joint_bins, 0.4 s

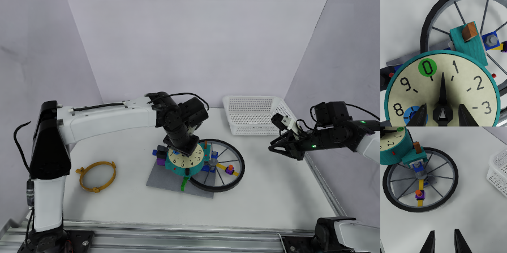R joints 5 61 51 -46 -35 -39, 255 -280 210, 42 61 -67, 83 -56 0, 22. L joints -60 114 107 -64 -11 -29, 254 22 176, 31 -17 -93, -50 -87 -1, 30. Camera -174 11 666, 75 0 -66, 2 -100 2

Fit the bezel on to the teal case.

128 128 128 128 128 128 60 127 127 139 116 128 127 78
